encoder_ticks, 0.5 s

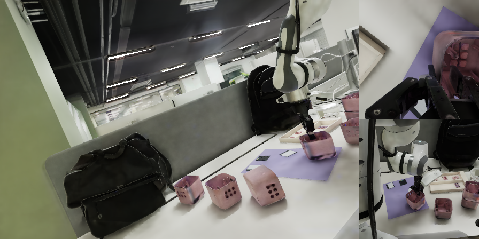R joints -21 21 8 -137 2 156 -62, 475 -108 73, -3 4 -100, -72 69 5, 22. Camera -83 600 399, 95 -30 -7, -31 -88 -36
1810,2285,2134,485,2067,3826,1344,22

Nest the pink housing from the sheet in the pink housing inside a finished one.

1811,2290,2129,495,2055,3819,1348,22
